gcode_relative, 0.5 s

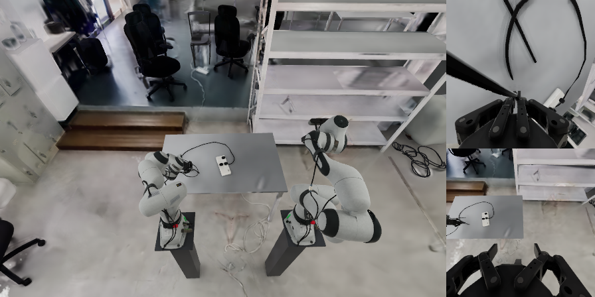R 341 -464 1460, 46 -1 -89, -1 -100 0, 89. L 647 363 771, 22 -51 -83, 75 -45 48, 8. Camera -555 103 2431, 66 -2 -75, -3 -100 0

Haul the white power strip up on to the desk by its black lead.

T1 G91 G1 X0.0 Y0.0 Z0.0 A0.0 B0.0 C0.0 S89.4
T2 G91 G1 X-0.4 Y-0.2 Z-0.4 A0.0 B0.0 C0.0 S0.0
